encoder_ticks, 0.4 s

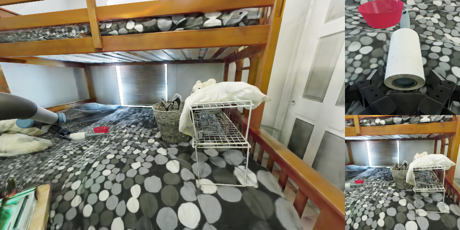R joints -101 -18 44 -99 -140 103, 784 -207 21, -32 -72 -61, -94 33 10, 85. Camera -396 -289 475, 76 -57 -30, -60 -80 -1
901,1840,2546,921,451,3224,85

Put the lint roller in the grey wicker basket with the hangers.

897,1834,2549,924,456,3234,32
